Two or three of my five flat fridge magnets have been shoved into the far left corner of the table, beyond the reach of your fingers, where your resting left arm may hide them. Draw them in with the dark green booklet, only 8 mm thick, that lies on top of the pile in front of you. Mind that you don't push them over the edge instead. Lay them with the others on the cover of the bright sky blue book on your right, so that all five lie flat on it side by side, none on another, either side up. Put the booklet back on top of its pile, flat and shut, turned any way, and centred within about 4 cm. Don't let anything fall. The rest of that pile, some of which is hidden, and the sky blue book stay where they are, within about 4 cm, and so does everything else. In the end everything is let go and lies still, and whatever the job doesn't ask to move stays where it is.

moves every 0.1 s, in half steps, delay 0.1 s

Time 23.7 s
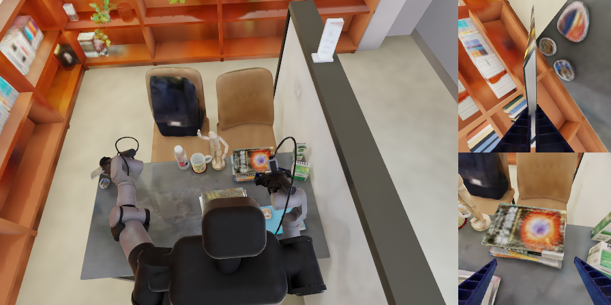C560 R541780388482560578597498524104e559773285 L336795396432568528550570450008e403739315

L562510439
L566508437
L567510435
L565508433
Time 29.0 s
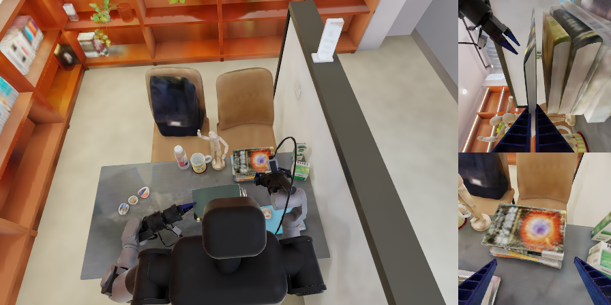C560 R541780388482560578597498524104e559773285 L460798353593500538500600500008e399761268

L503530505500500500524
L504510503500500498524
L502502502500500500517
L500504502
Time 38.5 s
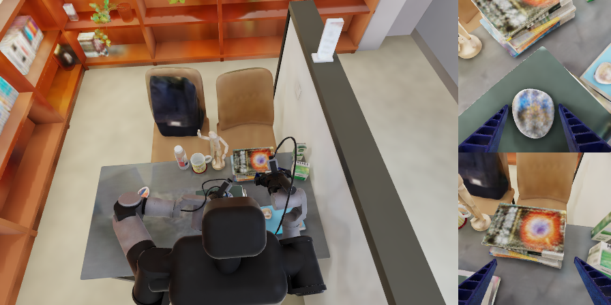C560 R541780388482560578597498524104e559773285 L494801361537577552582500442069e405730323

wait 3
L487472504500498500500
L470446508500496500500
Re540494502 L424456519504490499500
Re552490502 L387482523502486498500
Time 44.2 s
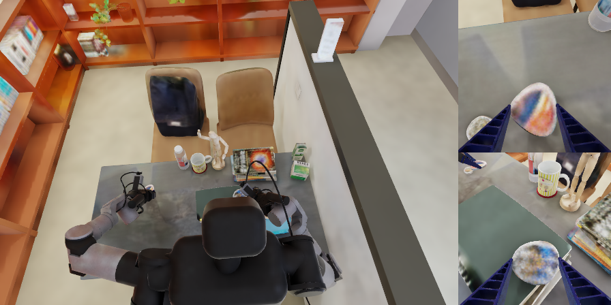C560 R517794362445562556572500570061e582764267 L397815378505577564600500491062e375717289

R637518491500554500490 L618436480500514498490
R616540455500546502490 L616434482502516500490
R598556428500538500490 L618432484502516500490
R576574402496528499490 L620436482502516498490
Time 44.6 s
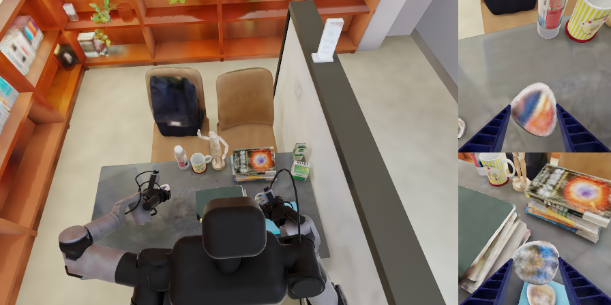C560 R537801354462561570588500547061e580757245 L417804374511577563598501482062e375715289

R563576396498522500490 L622440482502514498490e509520520
R550572402496518499490 L628454481500514498490e517544531
R542562413496516499490 L633462480500516498490
R521534455498510500490 L633474480502514498490
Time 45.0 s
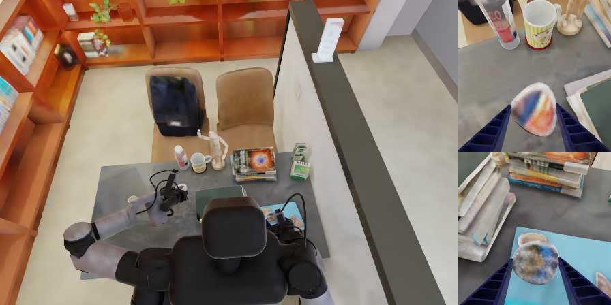C560 R548814336473561575594500535061e575745226 L442795370517577561596500473062e379721296

R505516481 L634484482502514498490
L633498476500514500490
L631498480500512500490
L633502478500512498490e593576555
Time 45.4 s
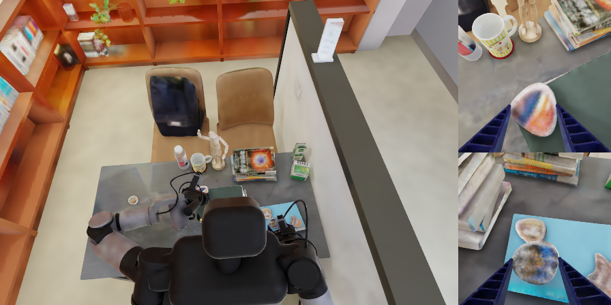C560 R549816334474562574594500533061e574742223 L469794365523577560594500465062e392734308

L628502481500512500490e602570546
L610504481498510500490
L593502488500510500490
L547502495
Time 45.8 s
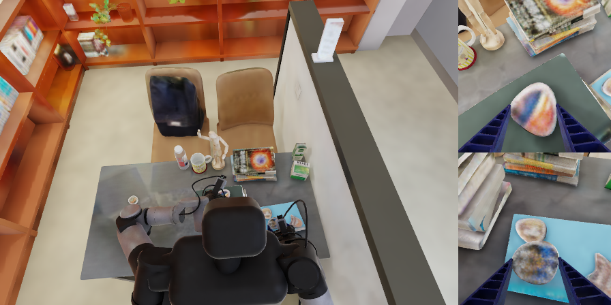C560 R549816334474562574594500533061e574742223 L493794362528577558590500457062e408744316

L512502500
L495502503
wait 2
R493526495500508500490 L498516502
R486554488500518500490 L498530502
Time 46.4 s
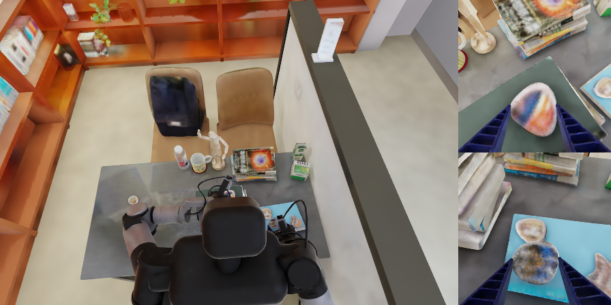C560 R549817334476561575595499531061e571743223 L495795362528576558590500457062e412746318

R486558488500514502490 L498532498
R493546493500506502490 L500526498
R500524500500502500516 L502516498500500500516
R498510500500500502516 L503510496500500500516
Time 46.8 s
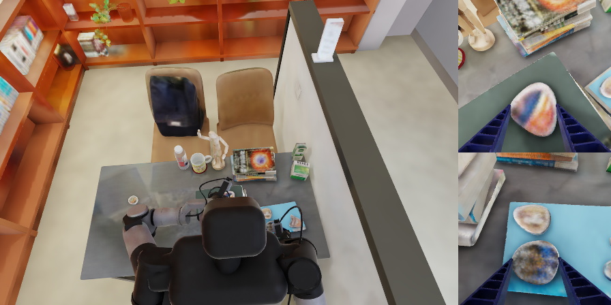C560 R547826332480562576597500525069e565746223 L494800362527576558590501457070e412747316

R500502502500500500512e516500504 L503504496500500500512
L502502498
hold
hold
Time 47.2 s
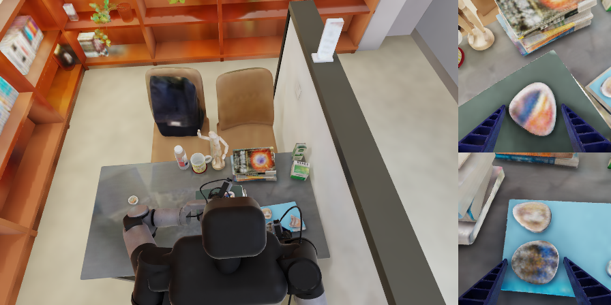C560 R547827332480562576597500525076e566746223 L494800362527576558590501457076e412748316

hold
hold
R495462507500494500500 L486474500
R490426515500488500500 L471448502498498500500
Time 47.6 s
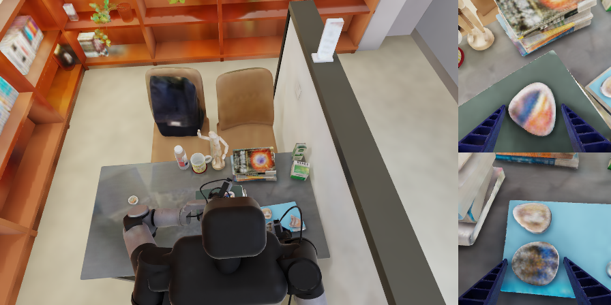C560 R546824333479562576596500526076e569746225 L493799361527577557590500457076e409746315

R473398542502470500500 L425456511500496500500
R456392564500456500500 L387480513498496500500
R439388580504448499500 L365496509495494503500
R429394578504446499500 L371492512498494502500e404450424
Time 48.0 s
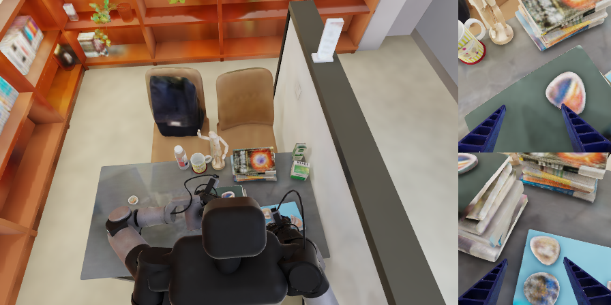C560 R537804343459562566585502552076e584748238 L473794363525579556592500460076e395737309

R407422567504448499505 L371496510498496502500e414446418
R388444559504452499505 L369500510496494501500
R368468544500454500507 L369506510496494501500
R366478542502456500505 L366514514495494503500
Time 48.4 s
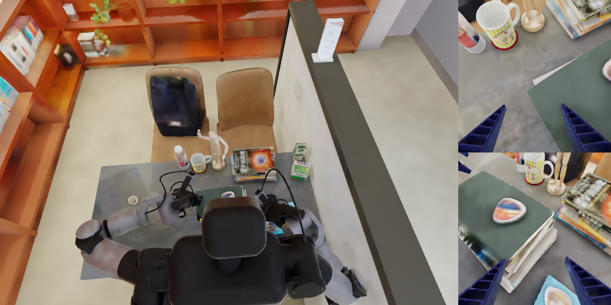C560 R515792355438562548562500579082e595756269 L447794365523580555592499462076e379724294

R379486534500462500506 L365526511495492503500
R398490529500468500500 L367532512497492504500
R445494516500482500500 L369542508495494503500
R485500504 L369546508495494503500e492482472
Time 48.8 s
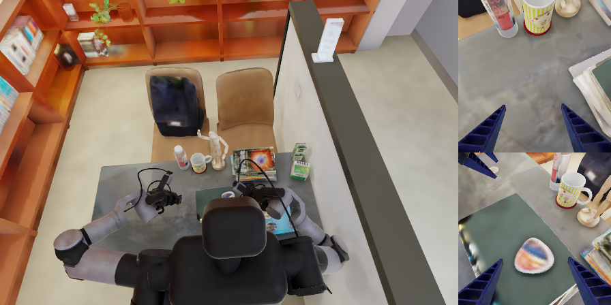C560 R495788360428561534543500590088e590760292 L422800367521582553594499465076e373713285

R502506498 L367546510495492503500e495494479
R502504498 L367544510495492503500
R502504500 L365544511495492503500
L365546509495492503500
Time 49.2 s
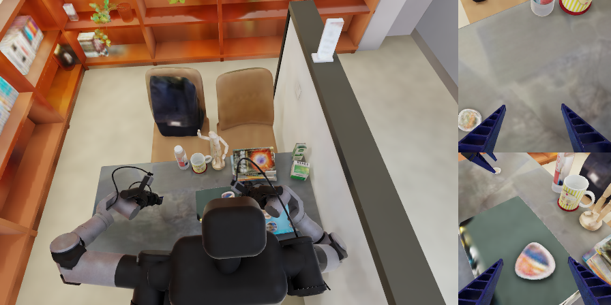C560 R495789360428561534543500590088e589760294 L396810368518585550595499468076e373713282

L370542514497492504500
L371544512497492504500
L385538509498492502500
L400530507498492502500
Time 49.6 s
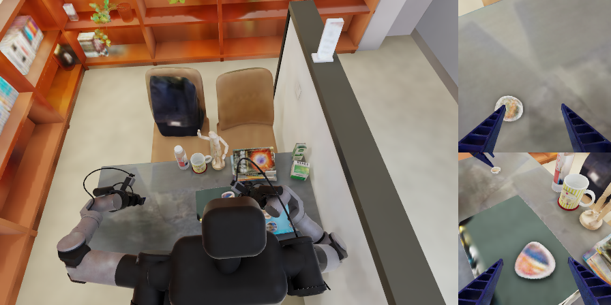C560 R495789360428561533543501590088e589760294 L372819371515586549596500471076e374720284

L445514504
L481500505
L499496506
L501498504
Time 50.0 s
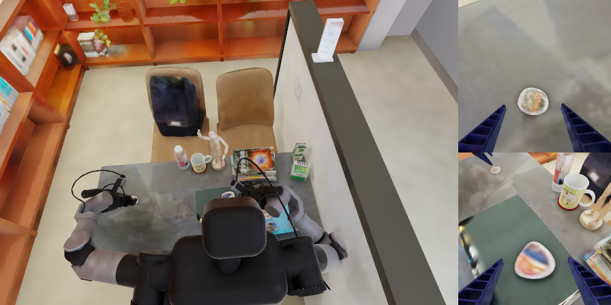C560 R495789360428561533543501590088e589760294 L364821371513587548596500474076e376725286

L502498502
L502496502
hold
hold
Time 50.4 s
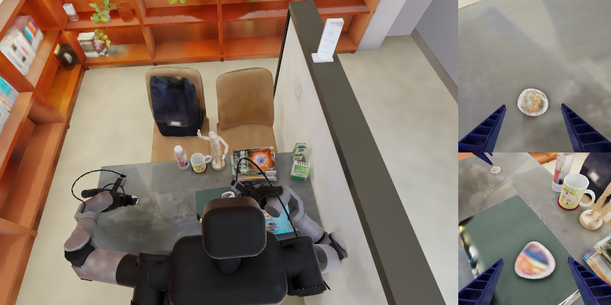C560 R495789360428561533543501590088e588761293 L365821371513586549596500473076e377726286

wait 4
R498514502500516500500 L498534500
R493528503500530500500 L498568500
R487536494498532502500 L502570498
R488538496500530502500 L496546501
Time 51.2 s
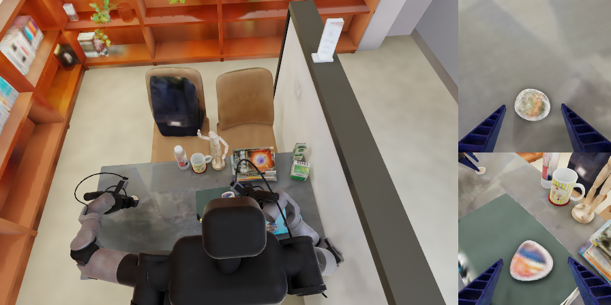C560 R495794362436562546558500581088e584765287 L365831371513586548596500473076e379731288

R491536495500518502500 L496522501500498500464
R493532493498506502500 L500512498498498500464
R500520500500502500463 L500504500500500500477
R498508500500500500463 L504504499500502500489
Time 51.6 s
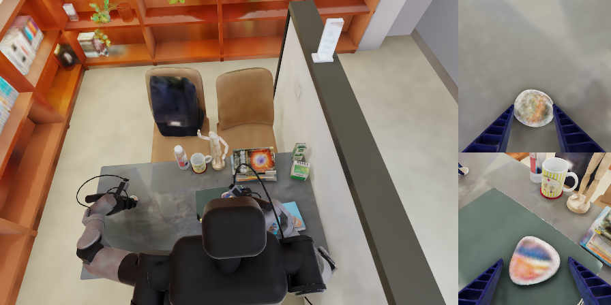C560 R494800361440562551565500576075e579768281 L364833371513586549597501474053e381735290

R498502500500500500476 L504504499498500500489
R500502500500500500486 L502504498498500500489
R500502498500500500486 L503472496e488486484
R500502498500500500486 L503440496
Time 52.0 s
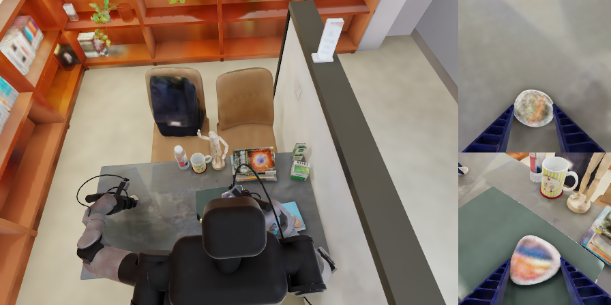C560 R494800361440561551565500576066e578768281 L365832370513587548597500474053e380734289

R500470498 L499450504
R500438500 L502486500
R497444506 L503504496
R497476506
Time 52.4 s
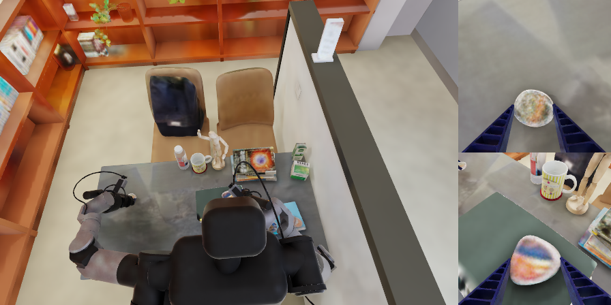C560 R494793361440562551565500576066e578768283 L364825371513586549596500474053e378730286

hold
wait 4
R523500510500516500490 L537484498
R548502518500532500490 L574466495500504500490
R570506521500544500490 L613452491502510500490
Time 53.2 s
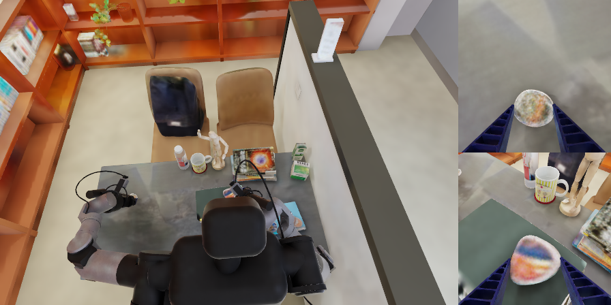C560 R499793363446562558573500568066e576769280 L371822371513587548597500474053e376725285

R579506524500550500490 L629448488500508500490
R583506525498552500490 L642444488500510498490
R583506525498552502490 L641438493502512498490
R586508521500552502490e478504474 L637440489500510498490
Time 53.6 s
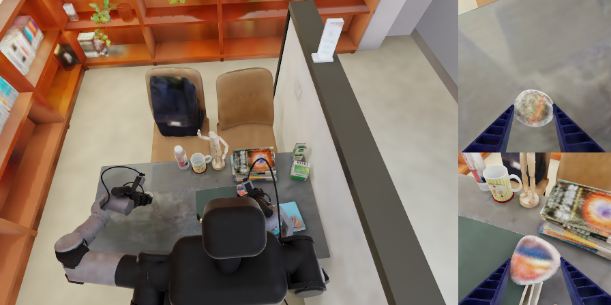C560 R516793370471561573593501536066e570771270 L397812368514587548596500470053e374716283

R589514516500552500490e486502484 L635440491500508498490e503506507
R594528492498548498490 L634438495502508500490e506522515
R600540471498548500490 L639440493502508498490
R598554442498538500490e523474419 L643446494502510498490
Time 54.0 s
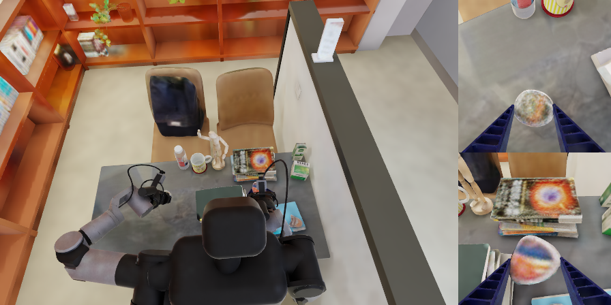C560 R536798370500561579600501499066e567770261 L423801366516587546594500467053e376718288

R589562425498528500490e544458410 L643452494502508498490
R586564414496522497490 L645468490502508498490
R583564412496522497490 L645478492502510498490
R575556423498520498490 L645492490500508498490e587582580
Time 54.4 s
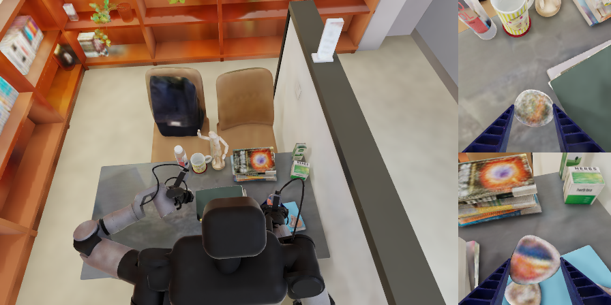C560 R554809354515561578598501480066e570762244 L452794364518587546593500463053e386730301

R563550433498516498490 L643496490500506500490e603580577
R536528463498508498490e514476476 L644502488500506500490
R512512486e520492501 L641502491500508500490
L623502491500506500490
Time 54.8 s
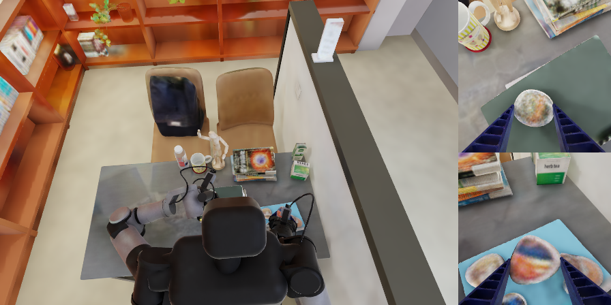C560 R562816346521561576596501473066e571756235 L481794362521587545591500459053e406742315

L602502494
L555502498
L516500500
L496500501
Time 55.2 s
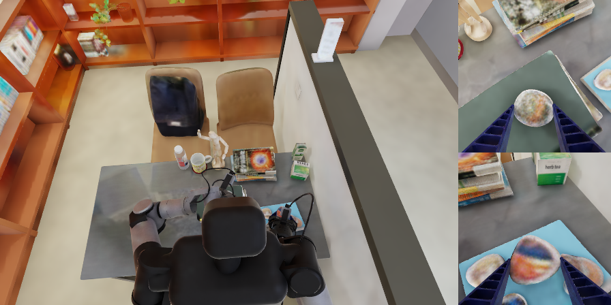C560 R562816346521561576596500473066e571756235 L494794362521587546591500458053e419745321

hold
hold
R498526500500510500490 L498514502
R496550499500518500490 L498528502
R492552499498512502490 L498534498
